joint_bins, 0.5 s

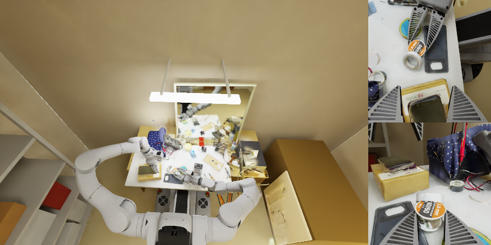R joints -17 -48 -131 -97 58 32 -7, 457 63 22, 42 84 -35, 89 -45 0, 47. L joints -45 56 144 -116 -45 29 -50, 441 189 152, -2 -23 -97, -100 10 0, 87. Camera -96 -50 1313, 65 4 -76, 5 -100 -1

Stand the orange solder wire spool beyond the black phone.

135 118 124 117 125 126 128 83 128 128 128 128 128 128 128 188
